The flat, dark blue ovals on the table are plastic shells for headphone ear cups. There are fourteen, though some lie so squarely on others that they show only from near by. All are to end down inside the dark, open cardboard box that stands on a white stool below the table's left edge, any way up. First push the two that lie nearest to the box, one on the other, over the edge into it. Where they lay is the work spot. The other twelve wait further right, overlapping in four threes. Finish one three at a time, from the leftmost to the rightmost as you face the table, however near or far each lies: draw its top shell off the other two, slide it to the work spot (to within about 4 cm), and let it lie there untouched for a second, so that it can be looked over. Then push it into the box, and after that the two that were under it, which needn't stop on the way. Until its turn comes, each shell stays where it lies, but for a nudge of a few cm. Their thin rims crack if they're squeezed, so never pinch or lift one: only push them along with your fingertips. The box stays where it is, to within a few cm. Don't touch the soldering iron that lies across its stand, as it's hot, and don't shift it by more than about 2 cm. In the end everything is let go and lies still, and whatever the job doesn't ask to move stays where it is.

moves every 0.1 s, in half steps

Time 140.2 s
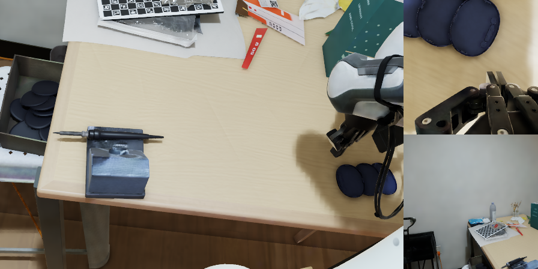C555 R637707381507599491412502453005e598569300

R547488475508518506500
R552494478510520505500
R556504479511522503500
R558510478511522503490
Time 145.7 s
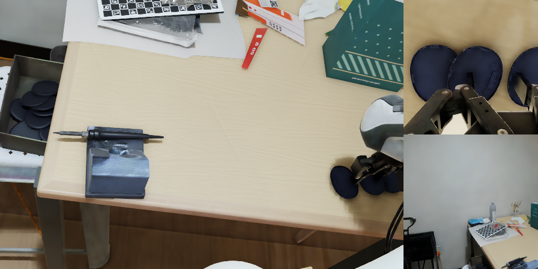C555 R657716373504600500403504476052e607576296

R504504499501500502500
R504486499499500504500
R504466507500500506496
R504448513499498509495
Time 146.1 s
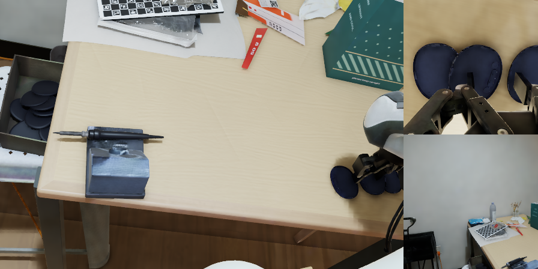C555 R657715374502600501403502477050e607576295

R504450520498498507491
R503460522499498502495
R500478515
R498492507
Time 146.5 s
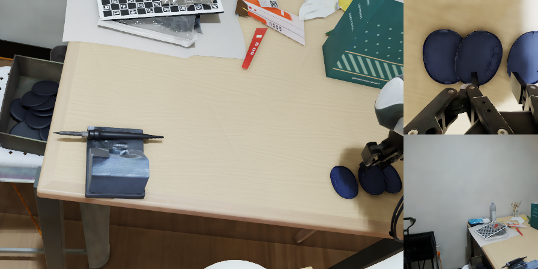C555 R657708377500600501403500476043e607574295

hold
R501504498
R500500500
hold
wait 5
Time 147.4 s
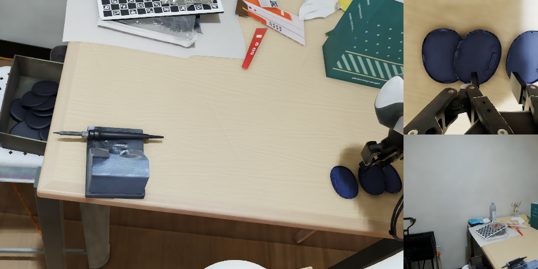C555 R657708377500600500403500476043e607574295

hold
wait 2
R503502497
hold
hold
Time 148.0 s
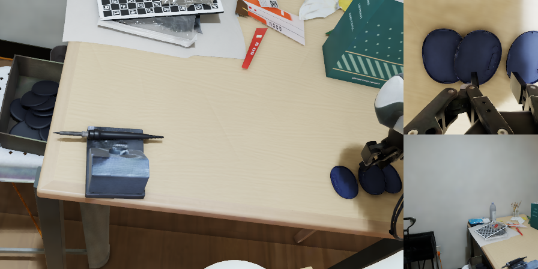C555 R657708377500600500403500476043e606574295

hold
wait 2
R497500489489494497500
R494502475477488492500
R491502463465482490500
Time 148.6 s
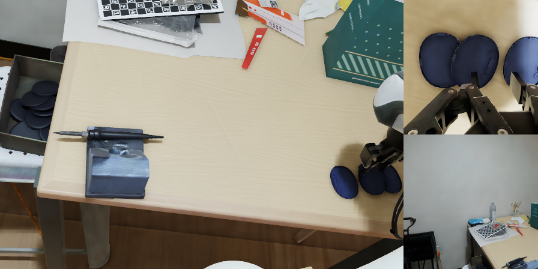C555 R656709375500600494404499473043e605574297

R494500460460478485500
R495498457459476481500
R499498454458476479500
R501498454459478477500
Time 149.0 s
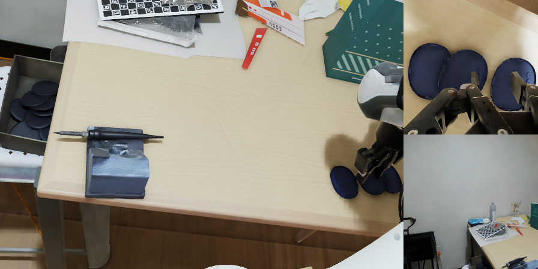C555 R654709369509596474408498461043e601575303

R500500452459480475500
R501500454460480472500
R499502454460480472500
R497506457462478472500
